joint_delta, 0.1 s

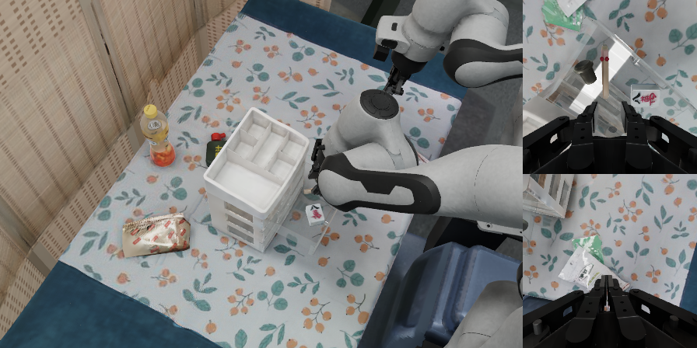R joints 8 -51 -12 -165 -9 124 -50, 323 -263 276, 17 3 -99, 16 -99 0, 1. L joints -6 -14 -30 -148 6 147 61, 400 -10 211, 26 3 -97, -54 83 -12, 29. Camera 264 610 1327, 20 -46 -87, -92 -39 0

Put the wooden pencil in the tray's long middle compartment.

R500500500500500500500499 L529579483500570572442500
